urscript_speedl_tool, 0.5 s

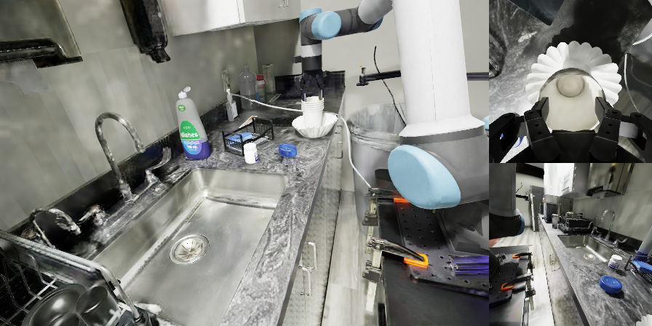R 236 266 994, 0 100 0, 99 0 15, 58. Camera 421, -7 46 88, 99 15 0

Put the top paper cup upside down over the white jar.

speedl(in_tool([0.001, 0.000, -0.058, 0.00, 0.00, 0.00]), a=5)
rq_move(58)
